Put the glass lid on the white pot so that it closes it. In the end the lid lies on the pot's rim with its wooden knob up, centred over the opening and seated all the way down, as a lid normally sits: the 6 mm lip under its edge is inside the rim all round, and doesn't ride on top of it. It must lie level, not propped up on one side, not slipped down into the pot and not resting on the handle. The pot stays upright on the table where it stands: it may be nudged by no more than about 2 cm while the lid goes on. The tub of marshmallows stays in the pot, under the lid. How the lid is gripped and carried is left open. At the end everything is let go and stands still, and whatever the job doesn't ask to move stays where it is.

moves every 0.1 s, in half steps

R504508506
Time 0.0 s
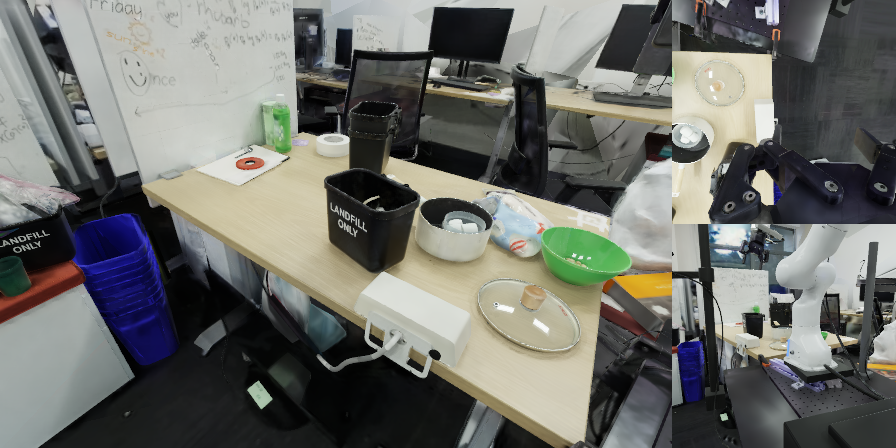C533 R563508322485596478442474423088e667445261

R509516511
R521538528503500497500
R532556544508500496500
R538572557509500497500
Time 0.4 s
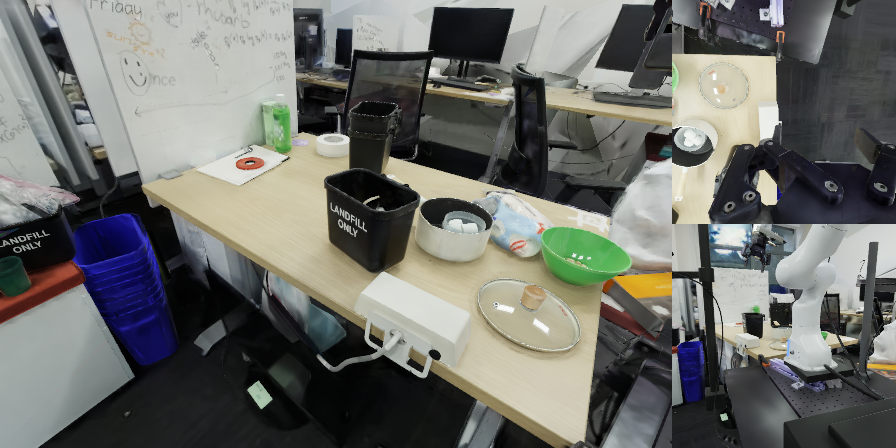C533 R565513325487597479441475423088e667445261

R542580560509500497500
R542580558509498497500
R540580557511498497500
R539580555511498497500
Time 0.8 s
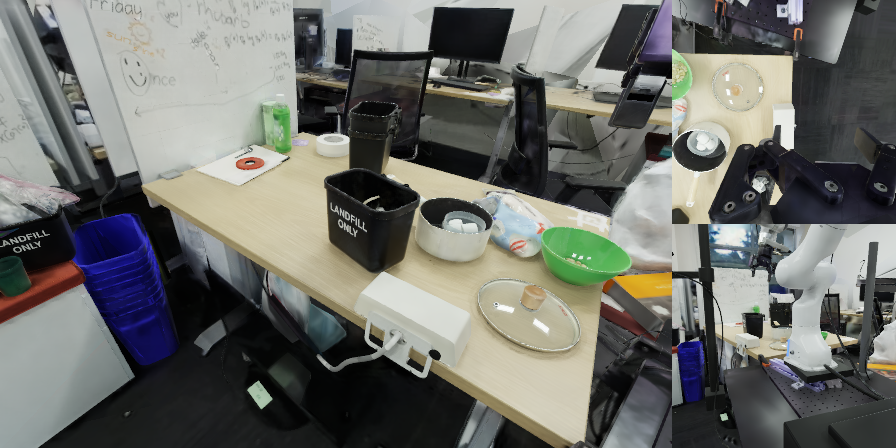C533 R571525332489598482440479423088e665444261

R539582555512498495500
R539584555512498495500
R539586555512498495500
R537586554512498495500
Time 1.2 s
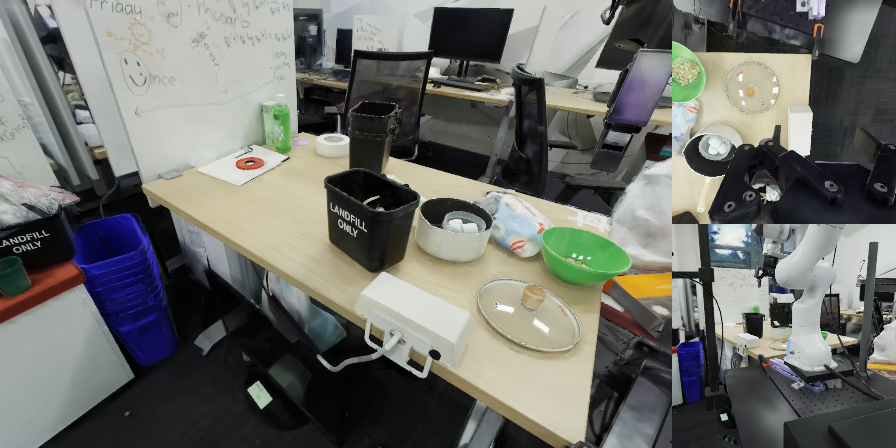C533 R577537339492599487439484422088e663443263

R528562538509498497500
R526562538509498497500
R527566540509498497500
R531578546512498495500
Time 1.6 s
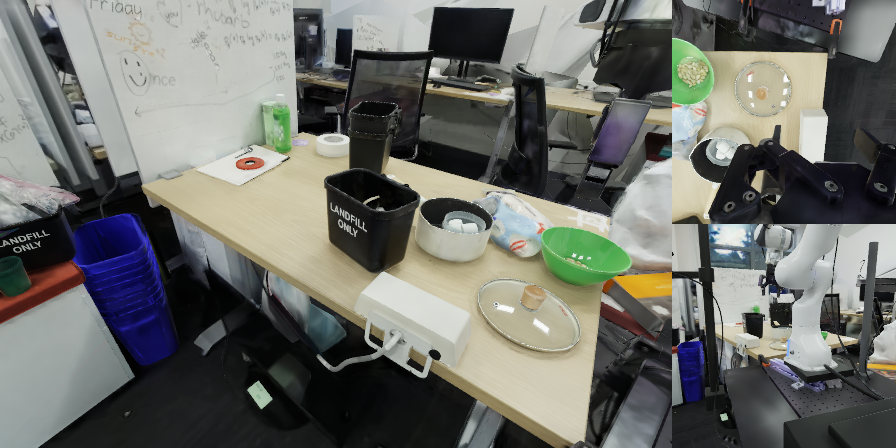C533 R580546344494599490439489422088e660442265

R535588547512498495500
R534594545510498495500
R532596544510498495500
R530596543510498495500
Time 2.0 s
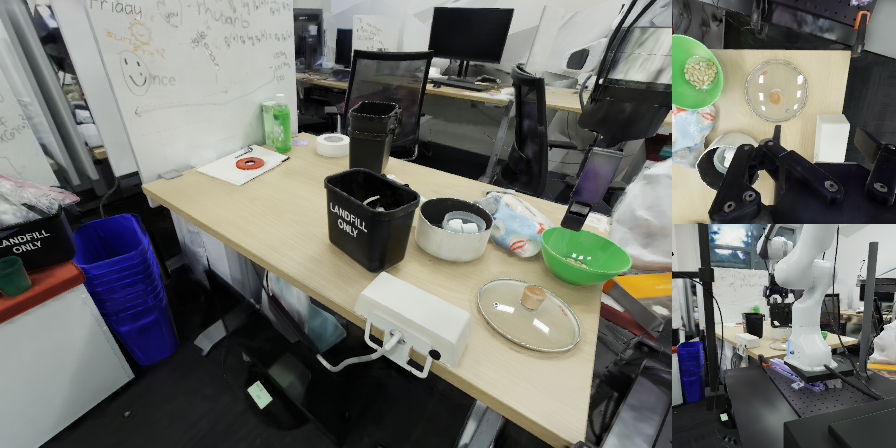C533 R584559349497600494438494421088e654440270

R529596541510498495500
R526592538508496496500
R523586533508496496500
R520576530505498497500
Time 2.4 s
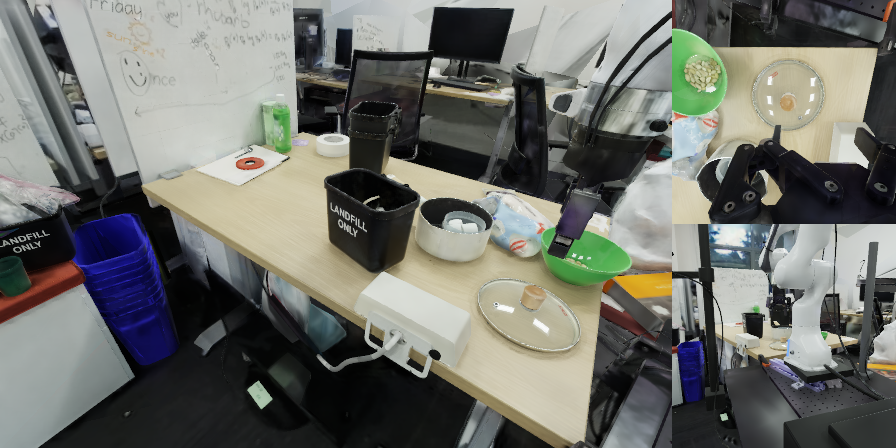C533 R588573353499600497439497421088e647438278

R517566526505498497500
R514548523
R512540521
R511534518
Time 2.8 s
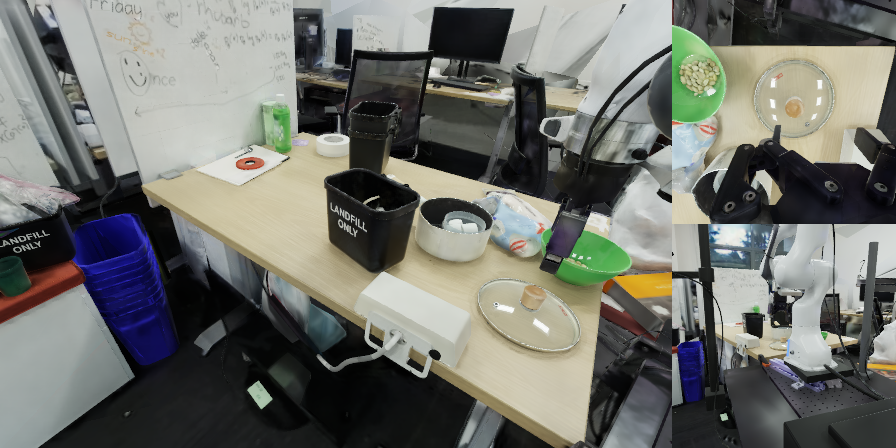C533 R589580355500600498438498421088e641438285

R509528518
R510526516
R510522516
R508516513
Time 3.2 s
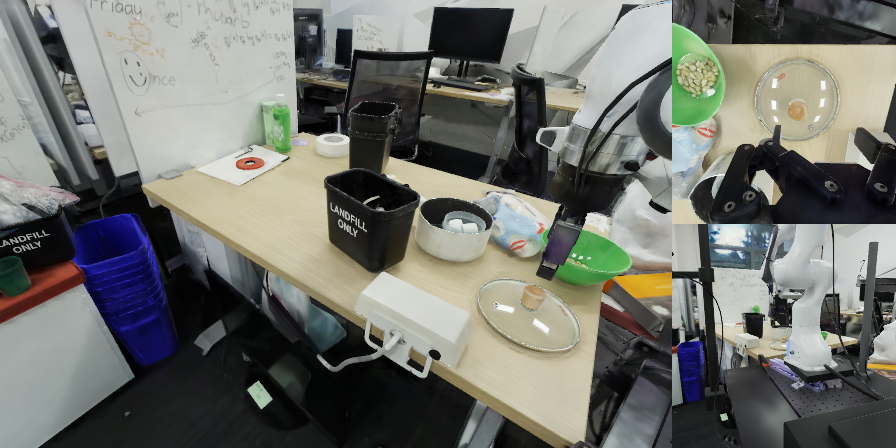C533 R590584356501600498438499421088e639438288

R506516513
R506516513
R506516513
R506512513
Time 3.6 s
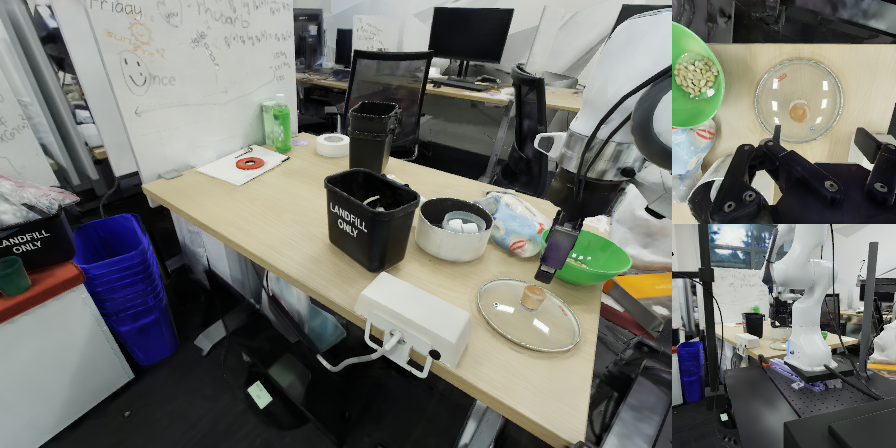C533 R590586356501600498439499421088e637438290

R505508510
R505502510
R503500509
R503498509
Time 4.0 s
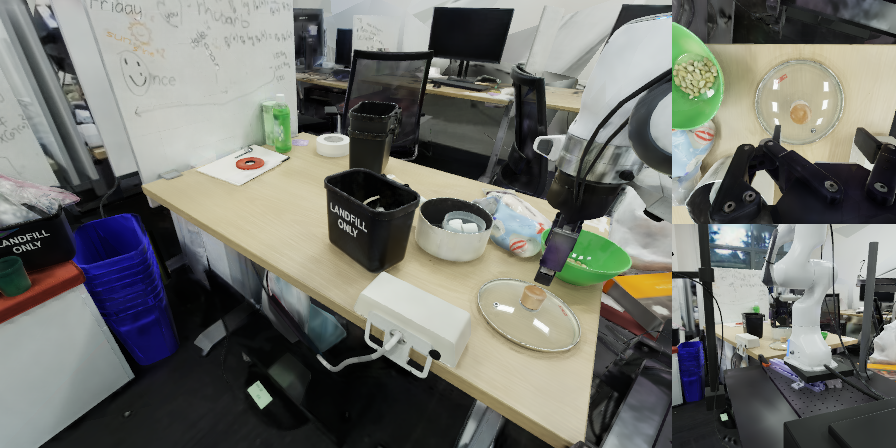C533 R590587356501600498439499421088e637438291

R503498509
R504500508
R504500506
hold
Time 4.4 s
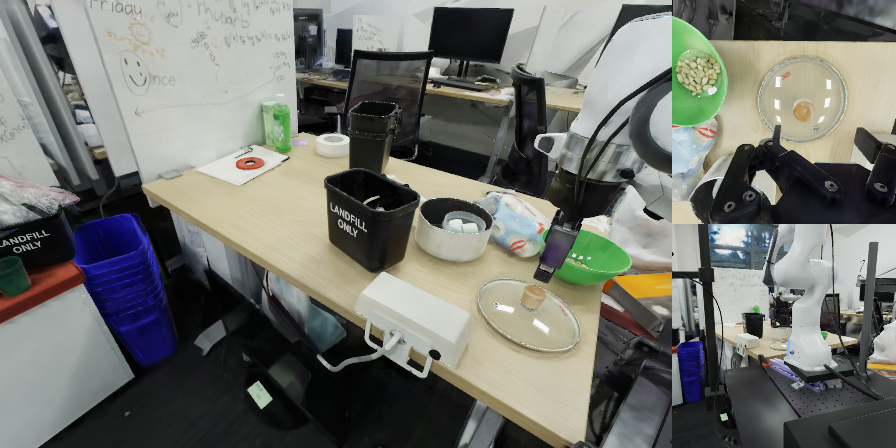C533 R590587358500600499439499421088e637438291

hold
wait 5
R502508501
R503518503
R507542504
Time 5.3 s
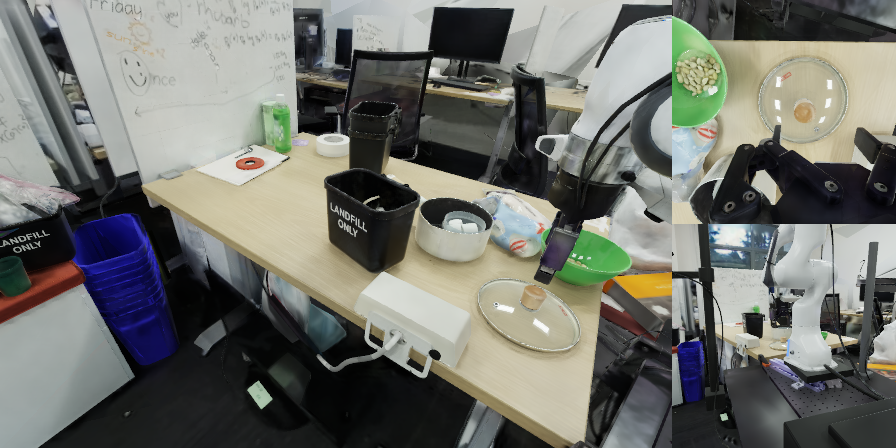C533 R591588358500600500439500420088e636438292

R510560507
R509556505
R505558504
R501554504
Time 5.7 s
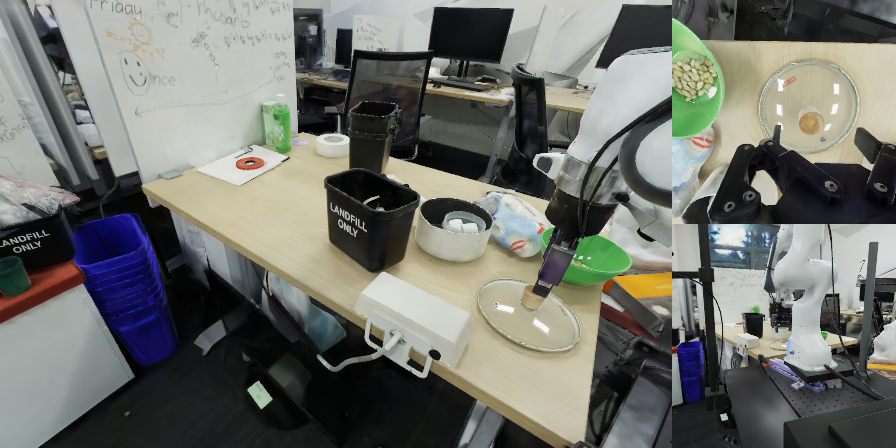C533 R593595358500600500440500420088e631440298

R496548505
R494538504
R490532505
R487528506
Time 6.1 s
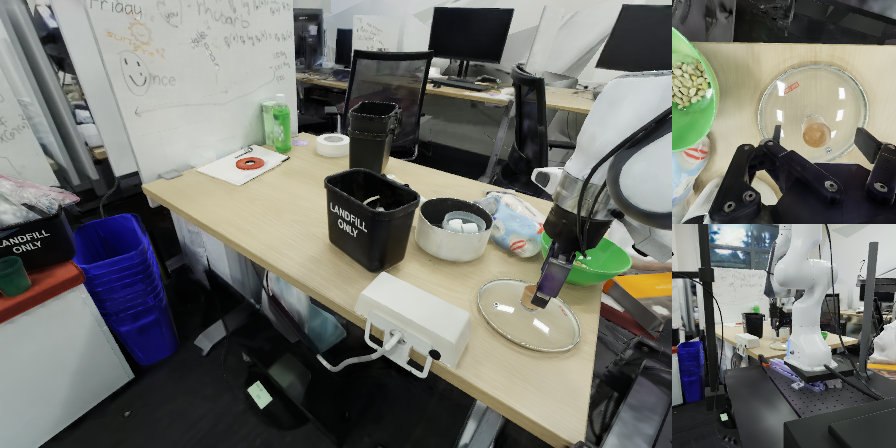C533 R594601358500600500440500420088e627442303

R484524505
R484524505
R484520505
R486520506
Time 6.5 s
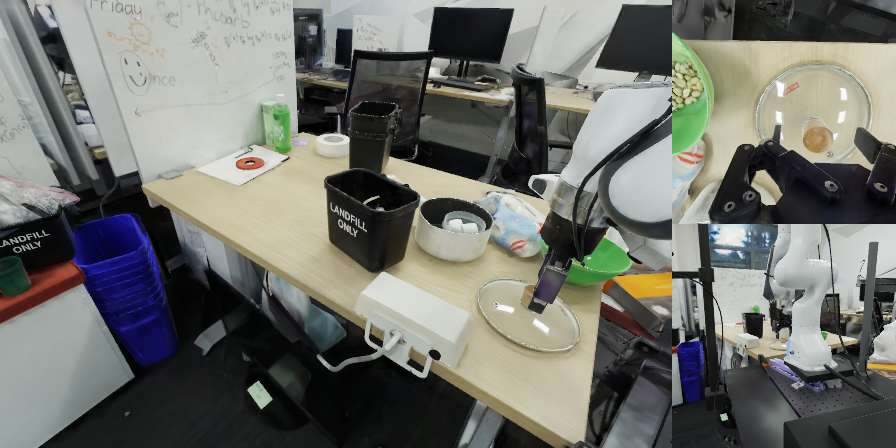C533 R594604358500600500440500420088e624443306

R486522506
R487516506
R487512506
R489508507
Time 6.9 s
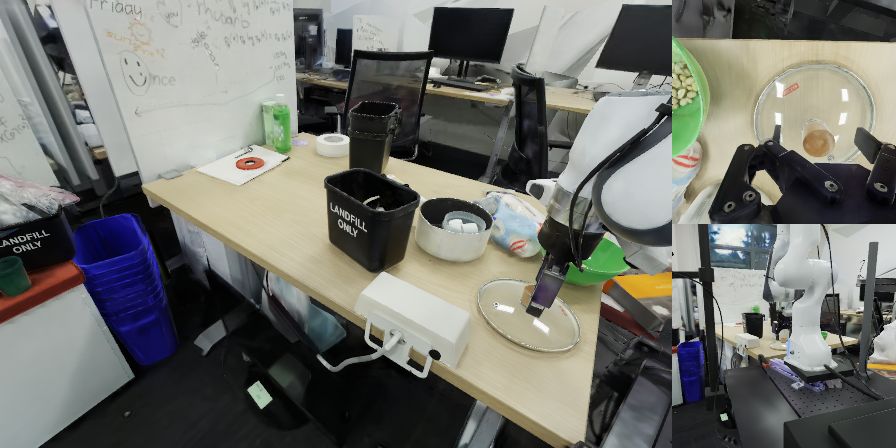C533 R594606358501600500440500420088e622444308

R487504506
R487502506
R490502505
R492502504
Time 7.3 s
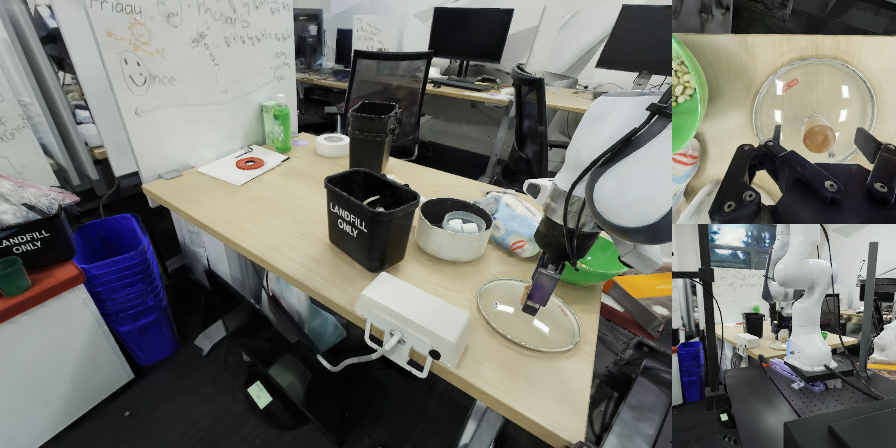C533 R592606359500600500439500420088e622444309

hold
hold
hold
R503500497
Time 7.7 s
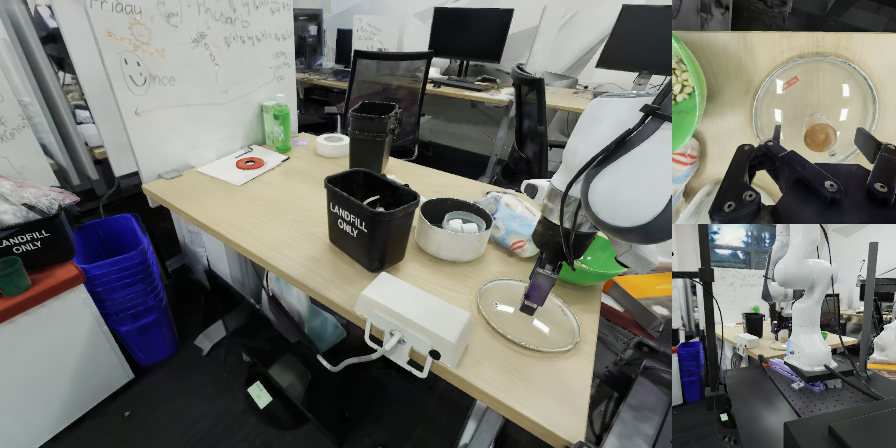C533 R592606359500600500439500421088e621445309

R501498496
R501498496
R501498496
R501498496
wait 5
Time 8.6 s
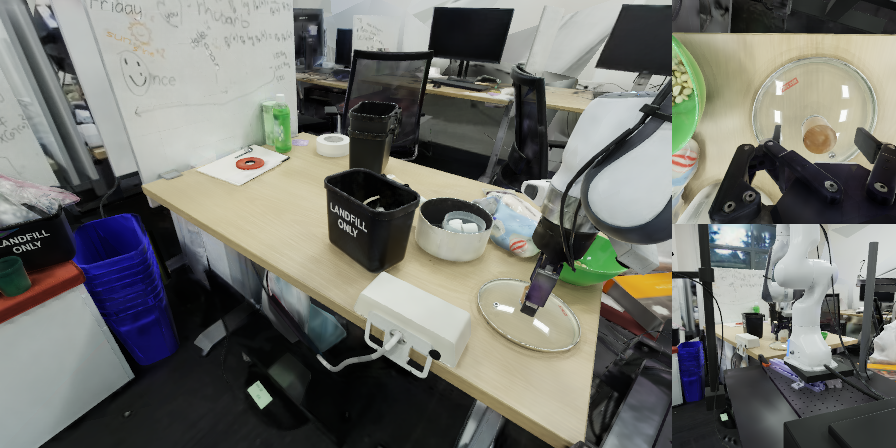C533 R592606359500600499439499421088e621445309

R500498500502500501460
R500498500502500501460
R500498500502500501460
R500498500502500501460
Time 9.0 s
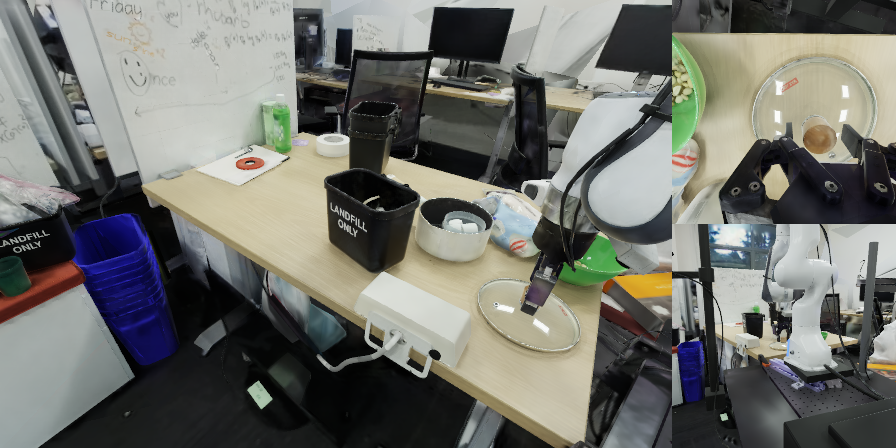C533 R592606359500600499439499421059e621445309

R500498500502500501460
R500498500502500501460
R500498500502500501460
R500500500500500500464
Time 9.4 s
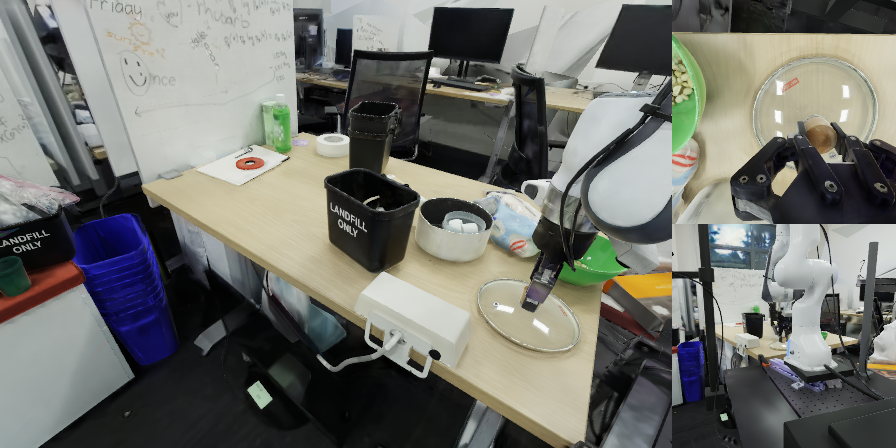C533 R592606359500600499439499421036e621444309

R500490500500500500464
R500480500500500500464
R500454500
R501428498
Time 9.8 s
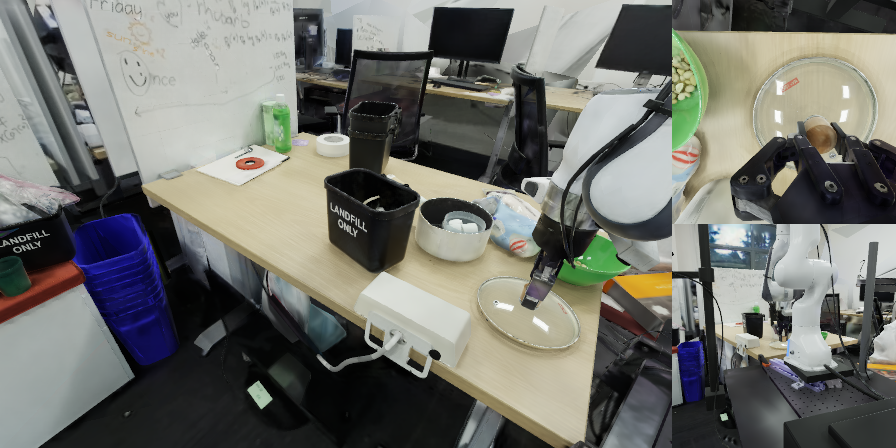C533 R592604359500600499440500420036e623443307

R501392498
R500364500
R491354527
R485354554
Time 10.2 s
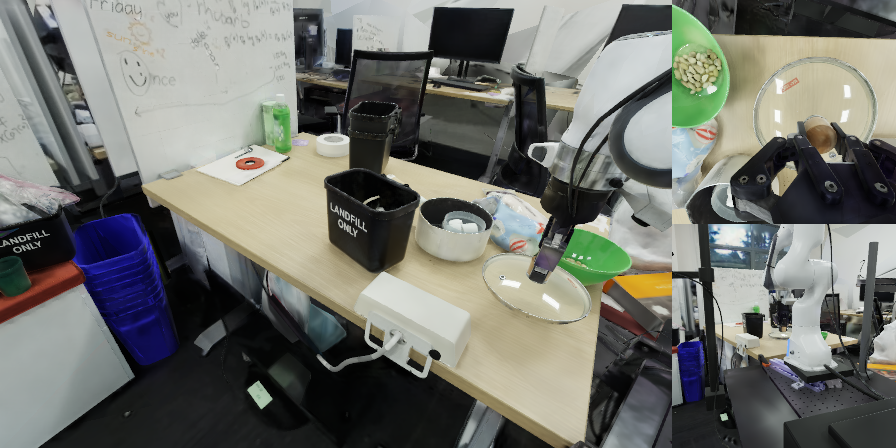C533 R591588361500600499440499420036e633439296

R479384577
R478418594
R478448600
R487476580498500493490
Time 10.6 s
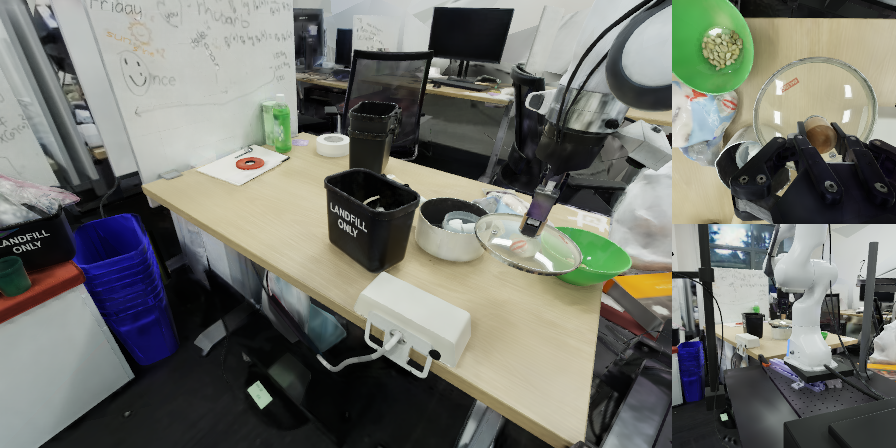C533 R587574371497600501439499421036e638438291

R485492586498500493490
R483500593498500493490
R478502606496500492490
R483504591496498494490
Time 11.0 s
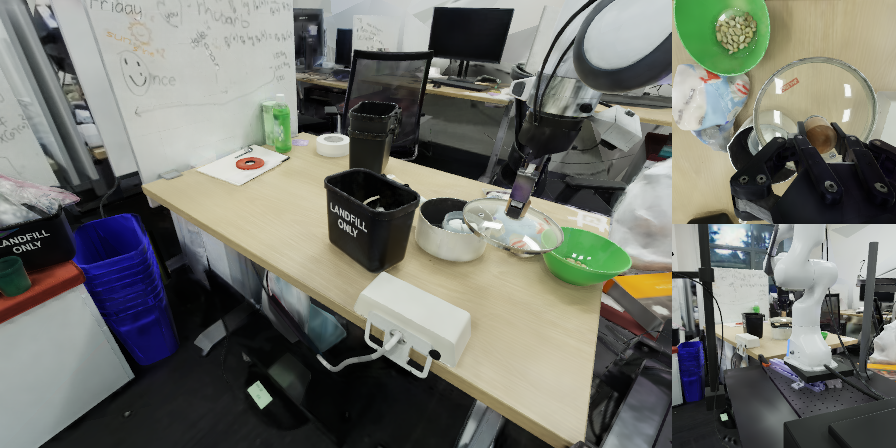C533 R584572382498600502439500421036e634439296

R479508596496498494490
R474512599495500496490
R472514607495500496490
R476514587
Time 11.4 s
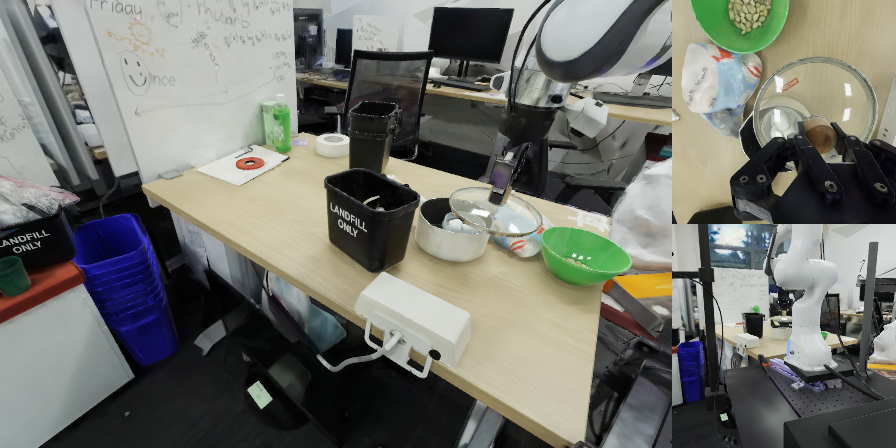C533 R581572393499600502439501420036e628441304

R476518587
R478522581
R479520579
R485520567
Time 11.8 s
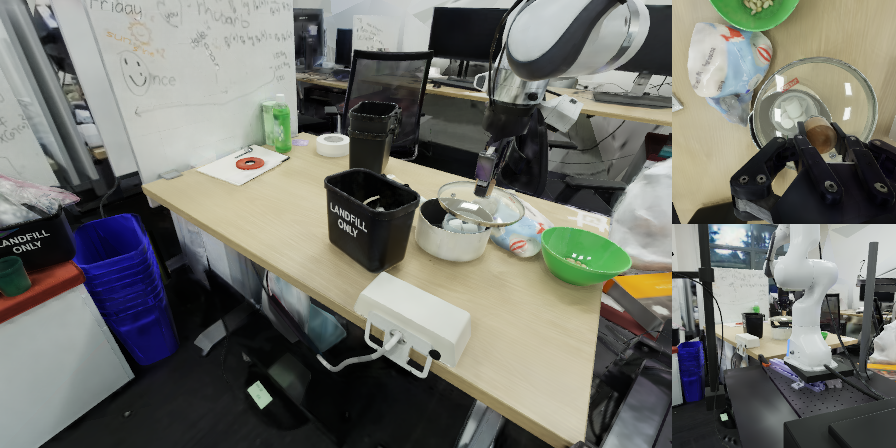C533 R578573403499600502440501420036e623445311

R485520558
R488520551
R489518547
R490516543
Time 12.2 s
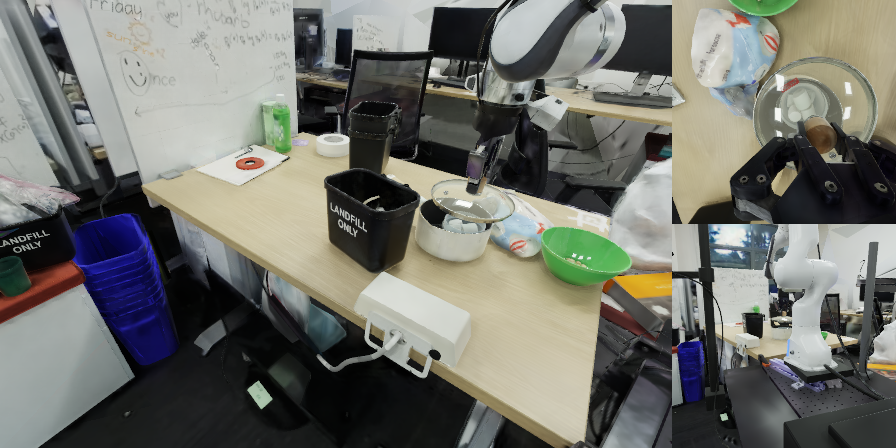C533 R576575408500600501440501420036e620447315

R492516539
R492514531
R493514529
R493514529
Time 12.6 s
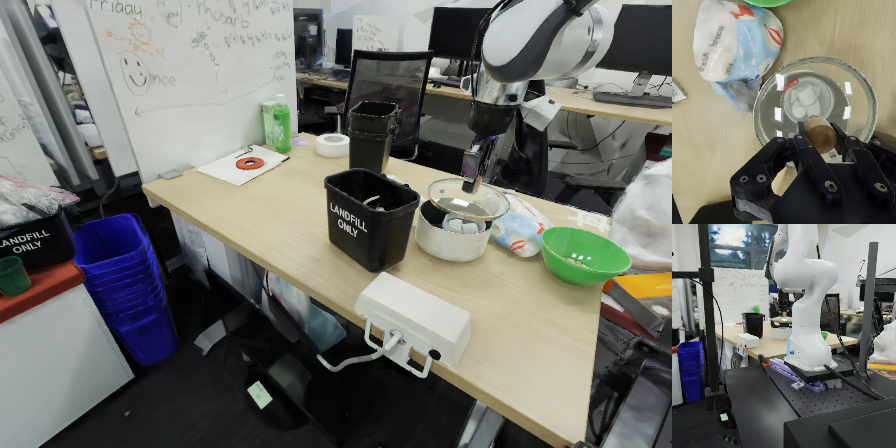C533 R576575411500600501440501420036e619449317

R493514529
R494514525
R496514520
R497512516
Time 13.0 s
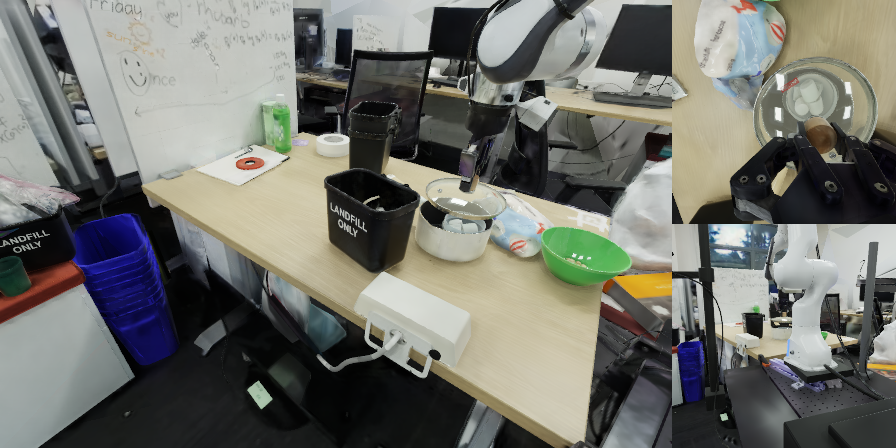C533 R575576413500600501439501420036e618450319

R498510514
R498508512
R498508512
R498508512
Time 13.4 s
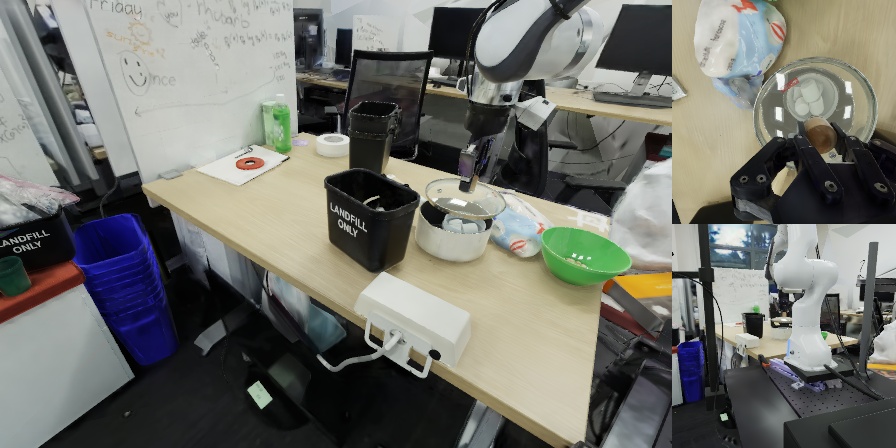C533 R575576413500600500440500420036e617450319

R499508510
R498506506
hold
hold
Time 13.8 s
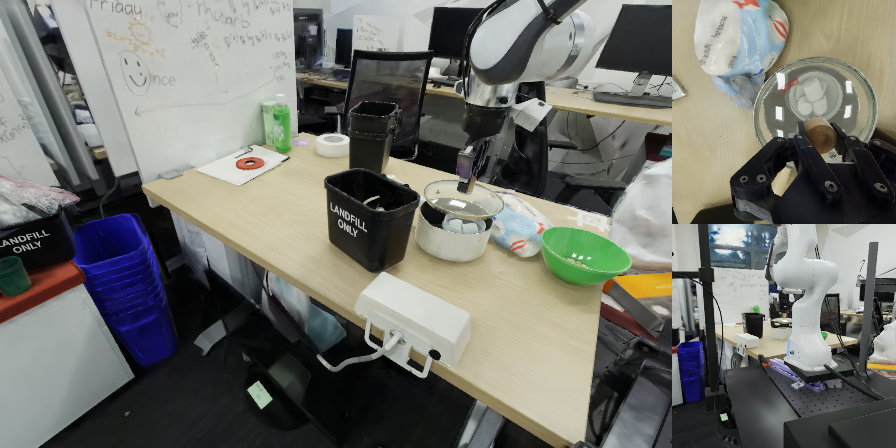C533 R575578415501600499440500420036e616451321

R499496496
R501496496
R501496496
R501496496
R501496496
R501496496
R501496496
R501496496
R499504497
R497512497
R494524498
R494534498
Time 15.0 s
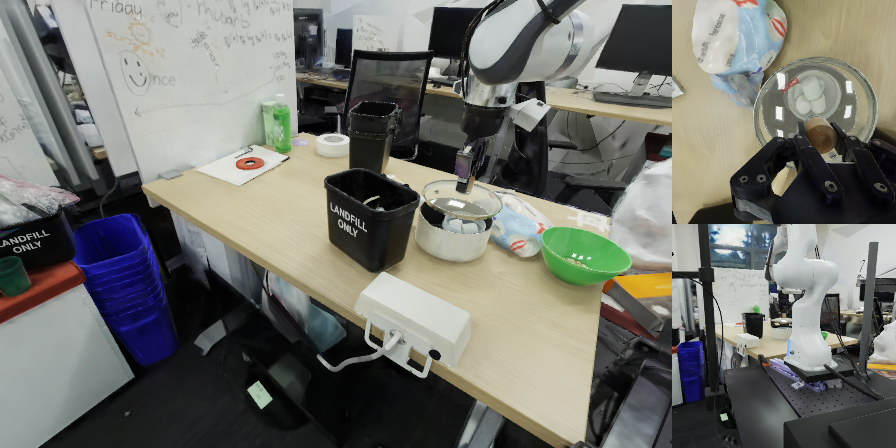C533 R574578414500600499440499420036e616452321

R496544501
R495548503
R496540507
R496536511
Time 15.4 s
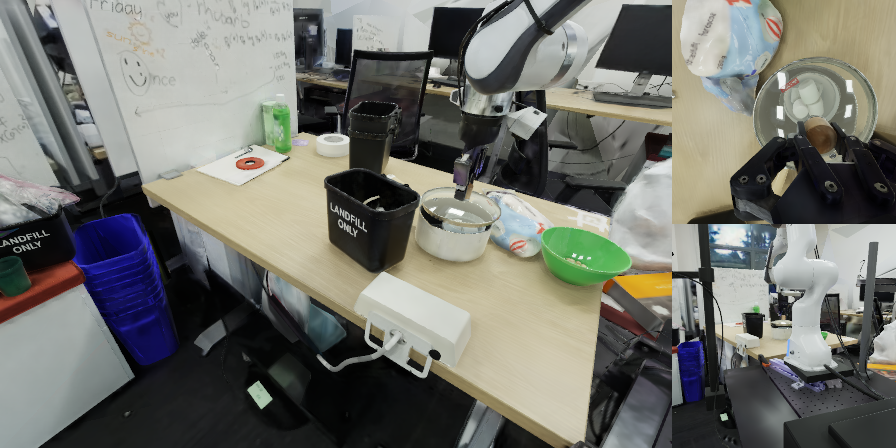C533 R574582413501600497440498420036e615453323

R496532511
R498530514
R498530514
R498528512
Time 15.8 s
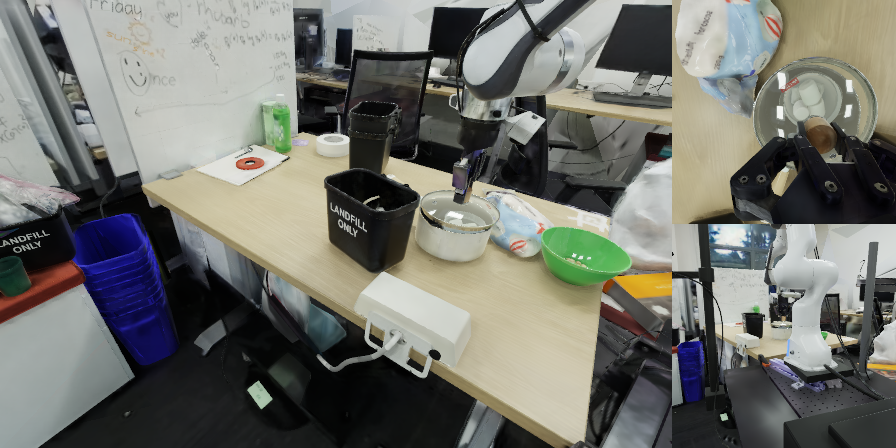C533 R574584413501600497439498420036e614454323

R496528511
R496526511
R496526511
R496526511
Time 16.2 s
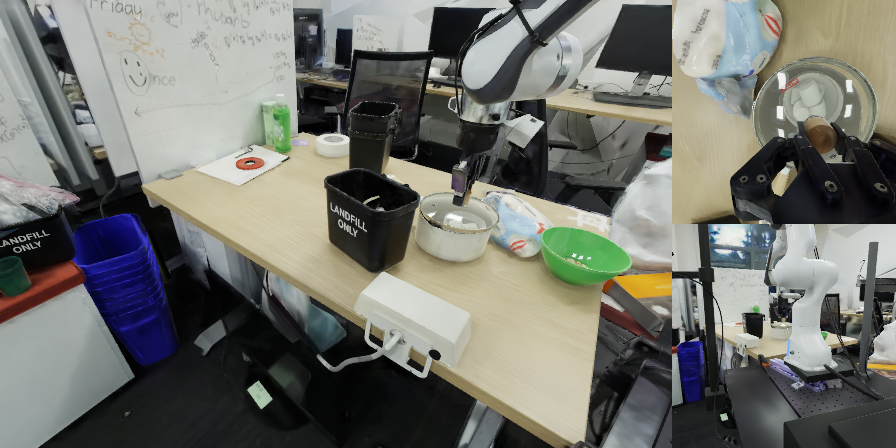C533 R574585413501600497439498421036e614454324

R498528512
R498524512
R498522512
R498520512
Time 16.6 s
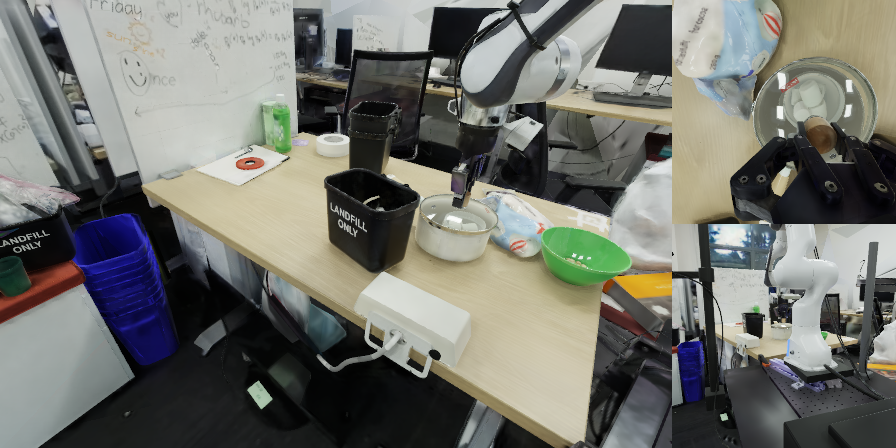C533 R574586413501600497439498421036e614455325

R496518511
R496516511
R498516508
R501514504
